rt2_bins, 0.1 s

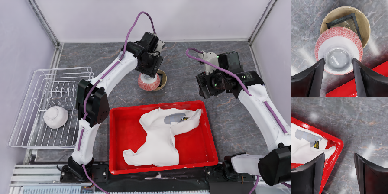R 299 -212 199, 52 30 -80, 50 -87 0, 56. L 432 25 134, 40 -24 -88, -50 -87 0, 49. Camera -152 15 957, 48 3 -87, 0 -100 -3

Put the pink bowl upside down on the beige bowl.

0 128 128 128 128 128 128 86 128 128 128 128 128 128 233
